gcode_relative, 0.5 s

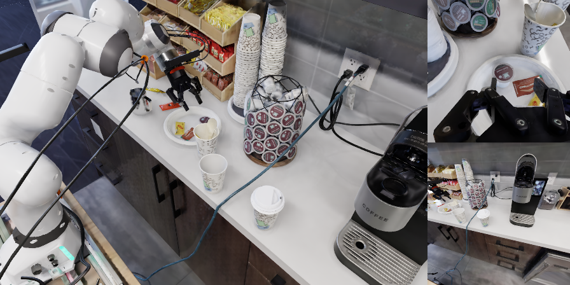R 620 161 96, -1 -75 -66, -100 0 1, 62. Camera 13 -649 863, 48 55 -69, 75 -66 0

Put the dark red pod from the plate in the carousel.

G91 G1 X0.0 Y-0.1 Z-0.4 A0.0 B-0.1 C-0.2 S62.1
